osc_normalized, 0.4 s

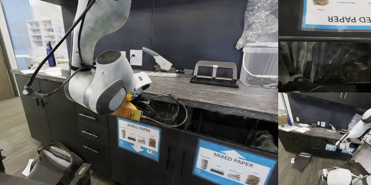R 601 -118 -64, 63 -12 -76, 19 98 1, 88. Camera 34 -242 223, 92 21 -32, 23 -97 1

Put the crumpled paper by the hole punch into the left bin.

[-0.006, -0.001, -0.003, 0.000, 0.000, 0.000, -1.00]
